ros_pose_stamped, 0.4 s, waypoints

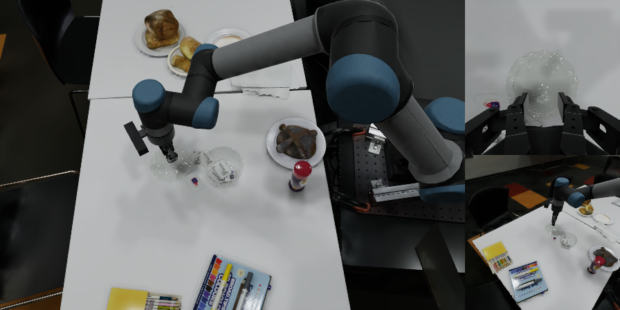R 729 46 73, 0 0 -100, 57 -82 0, 38. Camera 505 546 1060, 3 -46 -89, -100 -7 0
pose: {position: {x: 0.7285, y: 0.0461, z: 0.0730}, orientation: {x: 0.954, y: 0.298, z: 0.001, w: 0.001}}
gripper: {position: 0.0382}

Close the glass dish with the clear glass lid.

pose: {position: {x: 0.7278, y: 0.0467, z: 0.0674}, orientation: {x: 0.955, y: 0.298, z: 0.000, w: 0.001}}
gripper: {position: 0.0002}
